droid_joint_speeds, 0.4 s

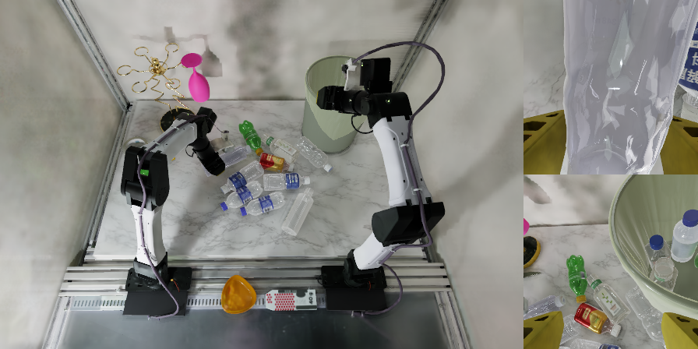R joints 7 93 109 -56 -14 9, 434 -219 357, 71 32 -63, 17 -94 -28, 62. L joints -16 120 95 -62 10 37, 385 155 66, -1 -19 -98, -82 -57 11, 58. Camera -166 -6 965, 50 -1 -87, -1 -100 1

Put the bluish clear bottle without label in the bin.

[0.06, -0.16, -0.26, 0.14, -0.26, 0.11, 0.33, -0.02, -0.32, -0.06, 0.15, 0.23, 0.11, 0.56]
